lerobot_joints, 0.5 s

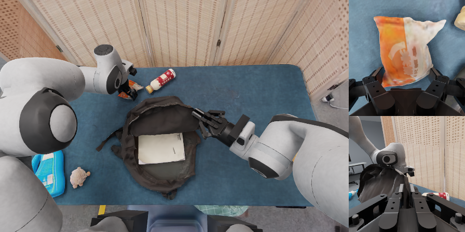R joints -4 -4 2 -164 121 103 159, 434 -71 234, 57 82 -4, 81 -58 -12, 10. L joints 12 38 -10 -108 11 145 -25, 627 279 17, 0 1 -100, -43 -90 0, 76. Camera 149 -22 856, 40 5 -91, 5 -100 -4
{"right_j1.pos": -3.7, "right_j2.pos": -4.2, "right_j3.pos": 1.9, "right_j4.pos": -164.0, "right_j5.pos": 120.9, "right_j6.pos": 103.2, "right_j7.pos": 159.0, "right_grip.pos": 11, "left_j1.pos": 12.5, "left_j2.pos": 37.6, "left_j3.pos": -10.0, "left_j4.pos": -108.5, "left_j5.pos": 11.2, "left_j6.pos": 144.9, "left_j7.pos": -24.6, "left_grip.pos": 89}

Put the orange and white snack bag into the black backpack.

{"right_j1.pos": -3.7, "right_j2.pos": -4.2, "right_j3.pos": 1.9, "right_j4.pos": -164.0, "right_j5.pos": 120.9, "right_j6.pos": 103.2, "right_j7.pos": 159.0, "right_grip.pos": 0, "left_j1.pos": 13.2, "left_j2.pos": 32.4, "left_j3.pos": -10.7, "left_j4.pos": -110.6, "left_j5.pos": 9.8, "left_j6.pos": 142.1, "left_j7.pos": -23.5, "left_grip.pos": 89}
